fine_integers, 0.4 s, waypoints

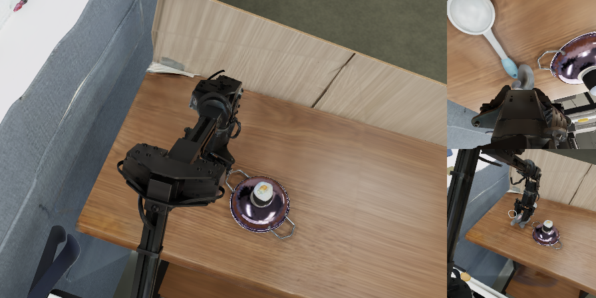R 341 35 41, -50 10 -86, -35 -93 10, 37. Camera 4 -121 894, 41 14 -90, 33 -94 0
34056,3455,4090,-29739,5804,8270,3728

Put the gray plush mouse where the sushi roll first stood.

33742,3511,3843,-29751,5807,8379,1586
